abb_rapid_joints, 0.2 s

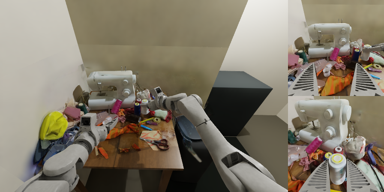R joints -26 -14 -23 -98 12 -57 17, 704 10 138, 67 49 -56, 59 -80 1, 52. L joints 87 0 0 -155 0 51 0, 491 228 194, 92 0 -39, 0 -100 0, 119. Base. Camera 50 23 661, 82 -1 -57, 0 -100 2
T_ROB_R: MoveAbsJ [-26.1,-13.6,-23.0,-98.0,12.2,-57.3,17.0], vmax, fine, tool0;
T_ROB_R: g_MoveTo 51.7;
T_ROB_L: MoveAbsJ [86.6,0.0,0.1,-155.2,0.3,51.5,-0.3], vmax, fine, tool0;
T_ROB_L: g_MoveTo 119.4;
Set_base [0.0,0.0,0.0];

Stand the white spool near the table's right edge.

T_ROB_R: MoveAbsJ [-25.4,-13.6,-22.7,-99.3,12.5,-59.3,17.0], vmax, fine, tool0;
T_ROB_R: g_MoveTo 47.3;
T_ROB_L: g_MoveTo 119.2;
